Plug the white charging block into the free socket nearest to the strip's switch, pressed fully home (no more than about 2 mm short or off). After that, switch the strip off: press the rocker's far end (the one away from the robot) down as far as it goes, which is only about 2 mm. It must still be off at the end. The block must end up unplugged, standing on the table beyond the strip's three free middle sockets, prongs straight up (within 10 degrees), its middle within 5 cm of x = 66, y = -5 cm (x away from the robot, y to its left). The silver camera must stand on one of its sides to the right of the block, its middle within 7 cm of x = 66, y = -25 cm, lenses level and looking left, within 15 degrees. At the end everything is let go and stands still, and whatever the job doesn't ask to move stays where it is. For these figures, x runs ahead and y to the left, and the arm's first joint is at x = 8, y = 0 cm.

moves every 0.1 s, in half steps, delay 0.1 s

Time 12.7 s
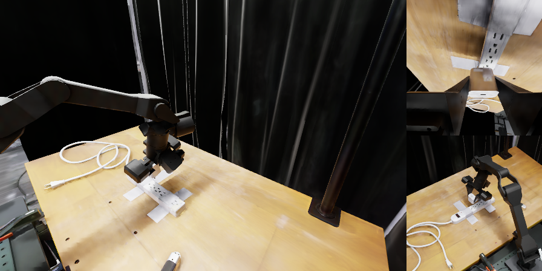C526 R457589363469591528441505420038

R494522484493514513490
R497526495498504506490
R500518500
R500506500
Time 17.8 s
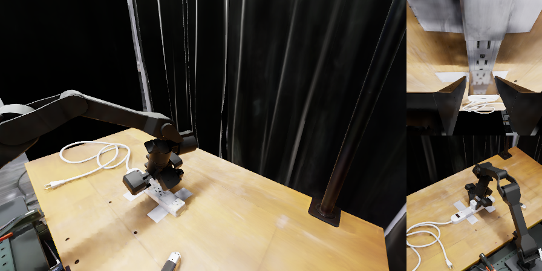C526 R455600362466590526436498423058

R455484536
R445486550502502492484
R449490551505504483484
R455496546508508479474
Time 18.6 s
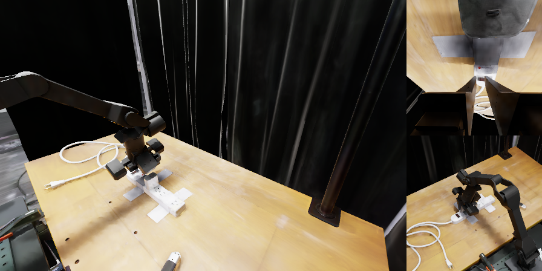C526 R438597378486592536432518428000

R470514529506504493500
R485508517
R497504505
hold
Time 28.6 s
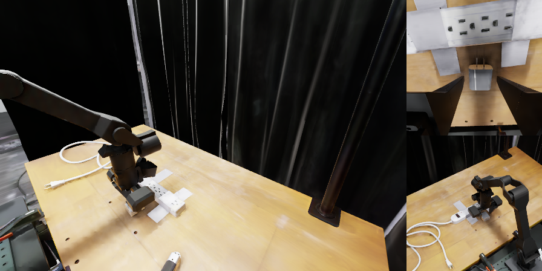C526 R445606342500600500571500430060

R500506500500500500468
R500498500500500500482
R500498500500500500492
R501498502500500500492
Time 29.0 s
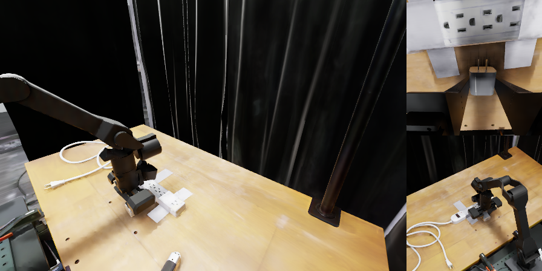C526 R445608342499600499571500430038

R501498502500500500492
R500500500
hold
hold
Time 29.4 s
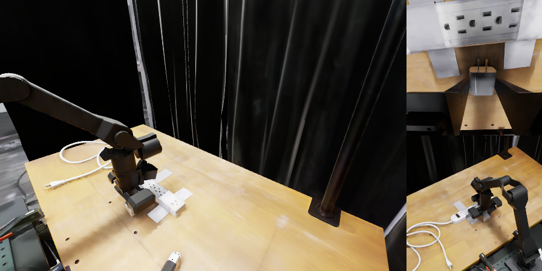C526 R445607342499600499571500430038

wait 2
R501486502
R501470504
R501490504
R499520502
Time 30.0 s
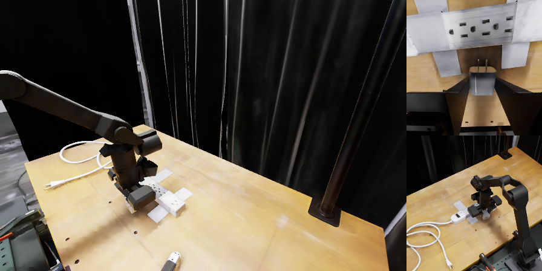C526 R445604343499600499571500430038

R500522500
R500508500
hold
hold
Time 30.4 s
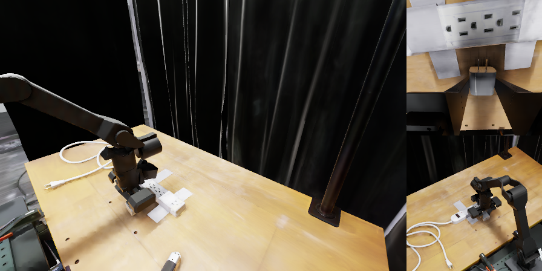C526 R446607343500600499571500430038

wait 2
R500500500500500500526
R498500499500500500526
R500498500492500508518
R500496500486500515500
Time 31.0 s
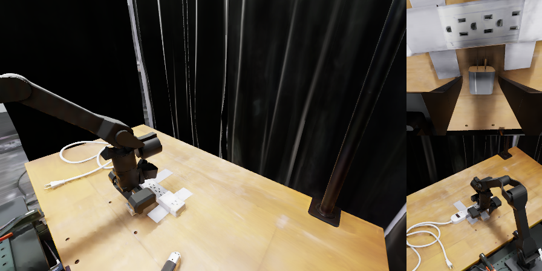C526 R446607343498600498571500430063

R499492502475500524500
R500490500467498533500
R501490502467500533500
R500492500470500529500
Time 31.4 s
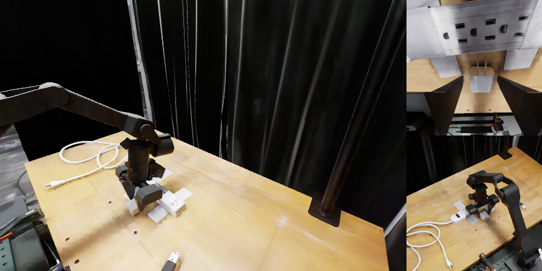C526 R446606344481596481571500430062

R500494500478500521500
R501496502486500513500
R500496500494500507500
hold
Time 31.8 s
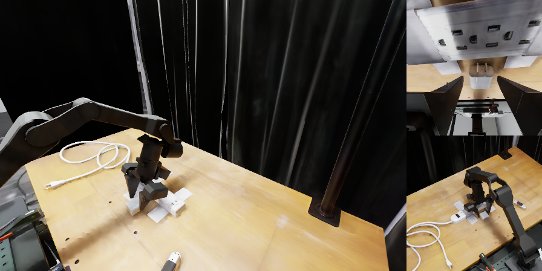C526 R446605344469590468571500430062

hold
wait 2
R495510495498500501500
R490520489496498501500
R494516490496500501466
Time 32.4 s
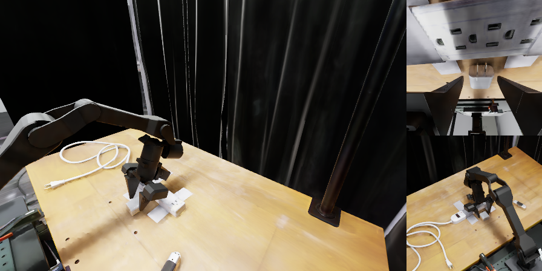C526 R445606343468589467571500430062

R497506495498500501466
R501498498500500500480
R501500498500500500492
R500500500500500500492
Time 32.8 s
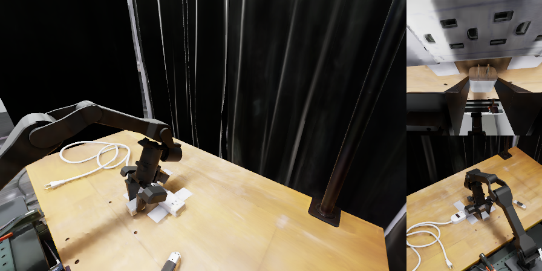C526 R445607342467588466572499430038

R500500500500500500492
hold
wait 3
R503476503503500497490
R507454506505500495490
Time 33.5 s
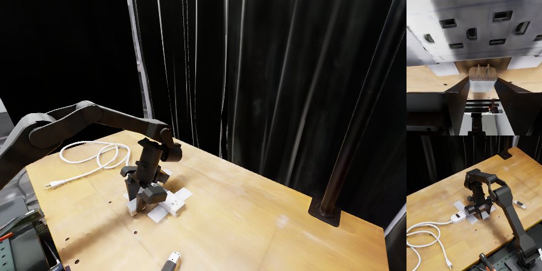C526 R445607342468588466572499430038

R530436529523500477490
R549432550539500463490
R561452566550500453490
R565472569553500450490
